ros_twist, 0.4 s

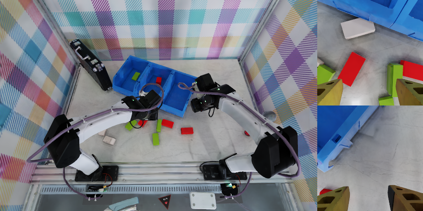R 297 -202 138, 36 3 -93, 28 -96 8, 44. L 267 61 119, 43 -7 -90, -8 -100 4, 59. Camera -109 -2 852, 50 1 -87, -1 -100 -1

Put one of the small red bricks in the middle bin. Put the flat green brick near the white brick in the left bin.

right_twist: {linear: {x: -0.001, y: -0.003, z: 0.001}, angular: {x: 0.00, y: 0.01, z: 0.00}}
right_gripper: {position: 0.044}
left_twist: {linear: {x: -0.117, y: -0.037, z: -0.039}, angular: {x: 0.04, y: 0.06, z: 0.14}}
left_gripper: {position: 0.060}
